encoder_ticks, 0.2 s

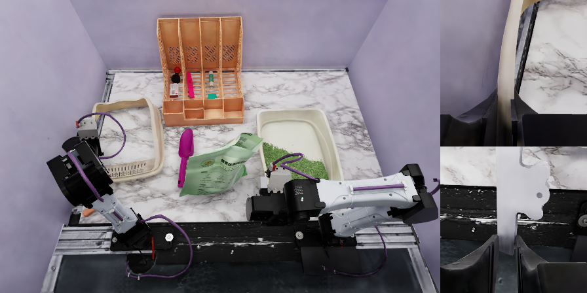R joints 90 71 61 -72 22 89, 31 -90 137, 36 10 -93, 1 -99 -11, 21. L joints 37 99 30 49 19 19, 354 530 51, 89 29 -34, 23 -95 -21, 11. Camera -176 61 928, 50 -2 -87, -2 -100 1
3073,2858,2737,1224,2304,3057,21,2471,3179,2389,2606,2263,2268,11

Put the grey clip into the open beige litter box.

3035,2753,2689,1161,2337,2986,0,2469,3221,2361,2665,2259,2258,0
